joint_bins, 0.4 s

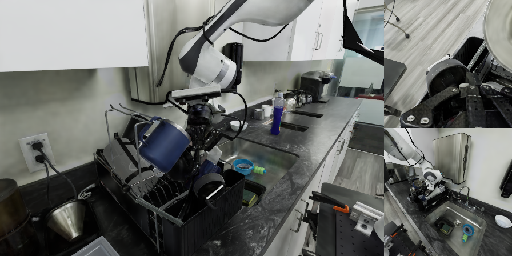R joints 11 23 -11 -113 50 96 47, 480 200 225, -41 71 -57, 91 38 -17, 1. Camera 241 564 472, 54 -77 -34, -82 -57 -1

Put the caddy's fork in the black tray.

120 99 121 110 124 123 111 1
